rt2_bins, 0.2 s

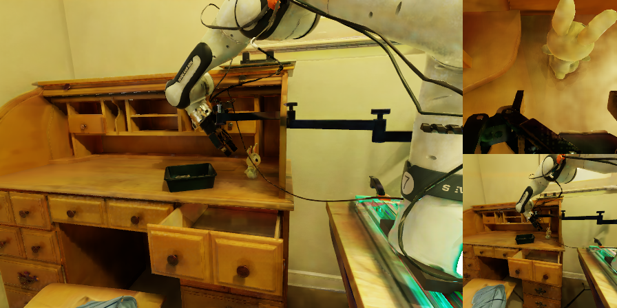R 456 -441 93, -62 -2 -79, -1 100 -2, 83. Camera 233 402 266, 26 -95 -20, -97 -26 -3

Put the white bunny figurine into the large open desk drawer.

0 127 128 126 128 129 127 0
